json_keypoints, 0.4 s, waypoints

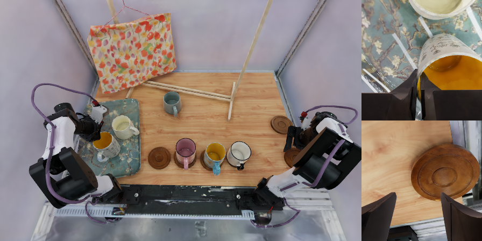R 197 -486 59, 16 -5 -99, -33 -94 -1, 64. L 238 406 114, 40 -22 -89, -54 -84 -4, 6. Camera -117 12 856, 51 2 -86, 2 -100 -2
{"right": {"points": [178.2, -480.2, 177.8, 211.2, -446.4, 59.7, 183.2, -526.0, 59.2]}, "left": {"points": [189.3, 432.2, 220.6, 230.8, 395.7, 113.3, 244.6, 417.1, 114.4]}}

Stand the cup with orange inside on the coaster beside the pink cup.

{"right": {"points": [178.3, -480.2, 177.3, 211.4, -445.9, 59.3, 183.4, -526.1, 58.7]}, "left": {"points": [187.8, 427.9, 245.5, 230.6, 393.0, 138.5, 241.4, 409.8, 139.2]}}
